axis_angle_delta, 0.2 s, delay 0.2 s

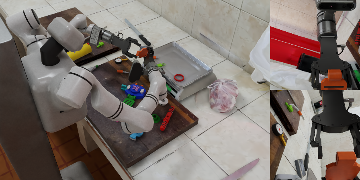R 484 63 194, 48 86 -17, 34 0 94, 49. L 446 102 207, 45 -88 -17, -35 0 -94, 58. Camera -221 -833 1010, 42 60 -68, 82 -58 0

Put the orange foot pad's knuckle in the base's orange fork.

right position: 0.0 0.0 0.0; gripper: 3.6
left position: 0.6 -1.3 -0.2; rotation: -0.25 -0.17 -0.95 0.2; gripper: 5.9
